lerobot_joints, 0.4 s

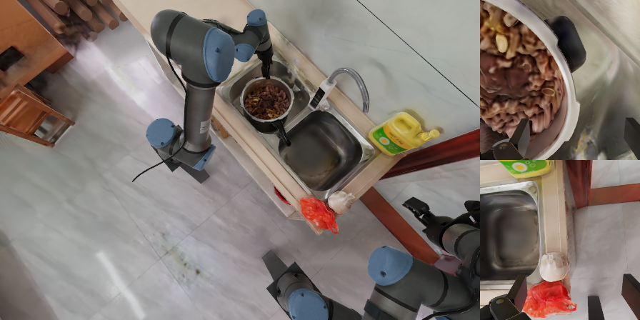R joints -66 -65 -110 -76 90 28, 412 -361 1088, 30 13 -95, -6 -99 -16, 88. L joints -68 -117 -111 -43 73 -109, 595 408 723, 11 -28 -95, 76 64 -10, 87. Camera 27 -29 1819, 14 17 -97, 76 -65 0
{"right_j1.pos": -65.9, "right_j2.pos": -65.2, "right_j3.pos": -109.7, "right_j4.pos": -75.8, "right_j5.pos": 90.4, "right_j6.pos": 27.7, "right_grip.pos": 100, "left_j1.pos": -68.0, "left_j2.pos": -116.8, "left_j3.pos": -111.0, "left_j4.pos": -42.6, "left_j5.pos": 72.6, "left_j6.pos": -109.5, "left_grip.pos": 99}

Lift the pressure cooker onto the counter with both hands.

{"right_j1.pos": -52.9, "right_j2.pos": -85.6, "right_j3.pos": -103.1, "right_j4.pos": -76.9, "right_j5.pos": 105.9, "right_j6.pos": 51.6, "right_grip.pos": 100, "left_j1.pos": -68.0, "left_j2.pos": -116.8, "left_j3.pos": -111.0, "left_j4.pos": -42.6, "left_j5.pos": 72.6, "left_j6.pos": -109.5, "left_grip.pos": 100}
